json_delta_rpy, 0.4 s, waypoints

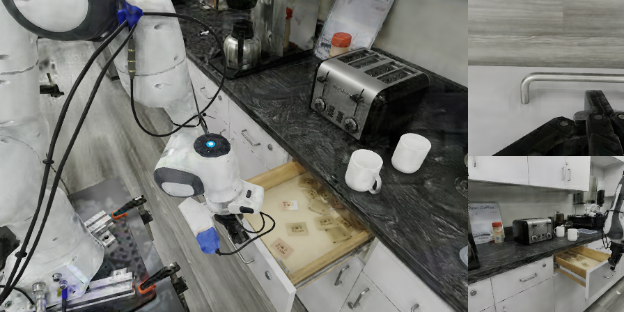R 378 -133 -85, 12 -4 -99, 3 100 -4, 0. Camera 144 -535 640, 37 64 -67, 86 -52 -2

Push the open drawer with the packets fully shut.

{"arm": {"position": {"x": 65.1, "y": -5.6, "z": -1.9}, "rotation": {"roll": -1.7, "pitch": -6.0, "yaw": 0.3}}}
